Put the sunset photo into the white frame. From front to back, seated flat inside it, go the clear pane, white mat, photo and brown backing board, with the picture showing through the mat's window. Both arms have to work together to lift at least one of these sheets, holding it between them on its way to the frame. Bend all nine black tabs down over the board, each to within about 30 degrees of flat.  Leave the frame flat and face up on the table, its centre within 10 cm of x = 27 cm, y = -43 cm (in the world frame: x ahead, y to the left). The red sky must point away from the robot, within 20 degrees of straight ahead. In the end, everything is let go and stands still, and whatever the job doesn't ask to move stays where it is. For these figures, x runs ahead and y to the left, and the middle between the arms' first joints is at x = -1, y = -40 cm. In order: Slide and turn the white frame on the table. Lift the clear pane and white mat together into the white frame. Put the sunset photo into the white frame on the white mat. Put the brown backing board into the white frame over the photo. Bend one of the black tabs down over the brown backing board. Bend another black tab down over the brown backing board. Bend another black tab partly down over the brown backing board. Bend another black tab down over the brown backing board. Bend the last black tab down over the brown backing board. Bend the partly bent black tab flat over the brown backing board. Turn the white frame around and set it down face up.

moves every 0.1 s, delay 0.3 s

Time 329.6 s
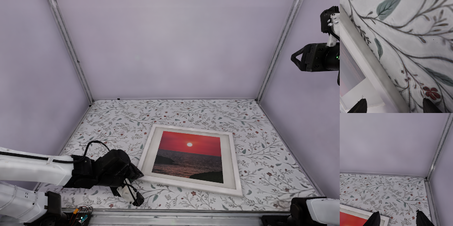C539 R596546371493534594600505506039 L462655335545583533434556450060

L500453486500510500500
L504455488500510500500
L502464487499510501500
L500481486498510503500
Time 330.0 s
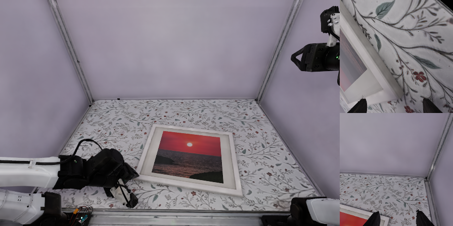C539 R596546371493534594600505506039 L459649333546583533433556451060

L501489487498510502500
L505492488499510500500
L508490490500510499500
L510489491501510498500
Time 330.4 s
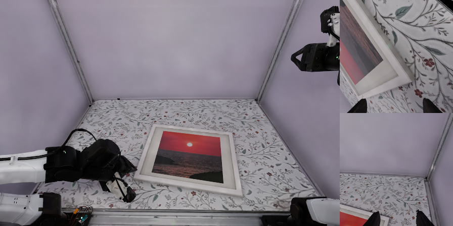C539 R596546371493534594600505506039 L458640332544584532432554450060

L511488492501510497500
L510489494502508497500
L508492495501507497500
L505495496501504499500
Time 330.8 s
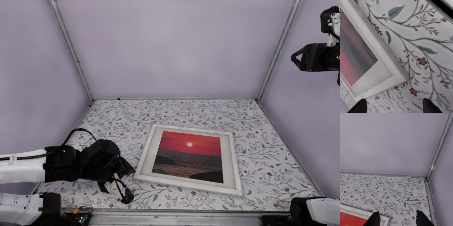C539 R596546371493534594600505506039 L458640331544585530431553452060

L502498499
hold
hold
L499502501
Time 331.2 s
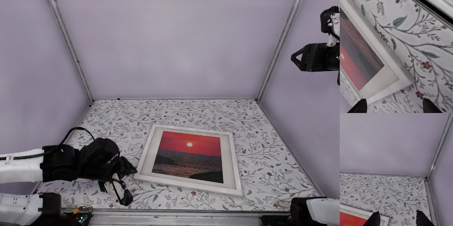C539 R596546371493534594600505506039 L460638330548583528429556457060

L499502501
L499502501
hold
hold
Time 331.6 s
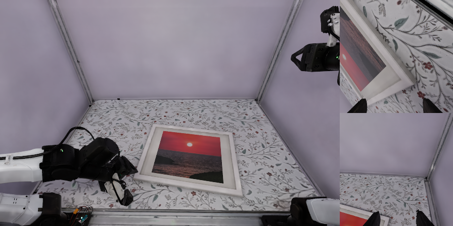C539 R596546371493534594600505506039 L460637330548583528429556457060

hold
hold
hold
hold
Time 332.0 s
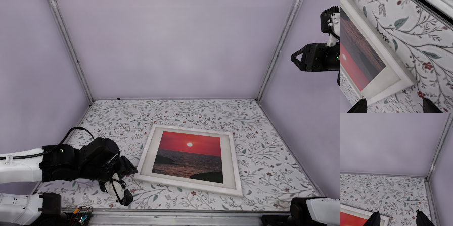C539 R596546371493534594600505506039 L460637330548583528429556457060

hold
hold
hold
hold
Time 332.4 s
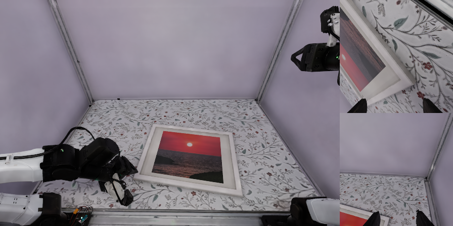C539 R596546371493534594600505506039 L460638330548583528429555457060

done
